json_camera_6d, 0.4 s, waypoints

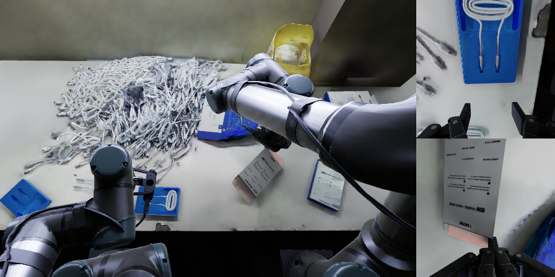R 219 24 774, 0 46 89, -78 -55 29, 1. L -266 188 686, -21 47 85, -3 87 -49, 64. Camera 757, 0 -46 -89
{"right": {"position": [0.219, 0.024, 0.774], "rotation": [-0.624, 0.693, -0.361, -0.781, -0.553, 0.289], "gripper": 0.001}, "left": {"position": [-0.266, 0.188, 0.686], "rotation": [0.977, 0.126, 0.174, -0.025, 0.871, -0.490], "gripper": 0.064}}

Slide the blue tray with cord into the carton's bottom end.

{"right": {"position": [0.216, 0.027, 0.788], "rotation": [-0.625, 0.692, -0.361, -0.780, -0.553, 0.291], "gripper": 0.000}, "left": {"position": [-0.266, 0.188, 0.686], "rotation": [0.976, 0.126, 0.175, -0.024, 0.871, -0.491], "gripper": 0.064}}
